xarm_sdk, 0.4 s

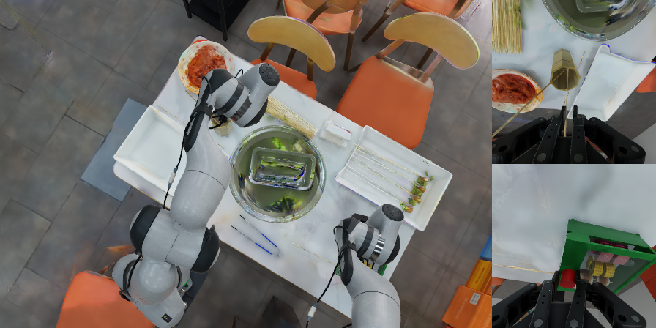R 415 -282 80, -48 -15 -86, 31 -95 0, 33. L 605 421 253, -27 39 -88, -94 -30 15, 16. Camera 352 144 1475, 12 8 -99, 52 -85 0
right.set_servo_cartesian([415.1, -282.0, 80.3, -179.9, 30.1, 18.1])
right.set_gripper_position(315)
left.set_servo_cartesian([604.7, 421.1, 253.3, 170.2, 26.3, -76.8])
left.set_gripper_position(154)

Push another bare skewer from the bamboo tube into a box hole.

right.set_servo_cartesian([411.6, -283.9, 67.1, -180.3, 30.0, 19.0])
right.set_gripper_position(312)
left.set_servo_cartesian([607.2, 456.2, 252.0, 170.2, 30.5, -76.7])
left.set_gripper_position(152)
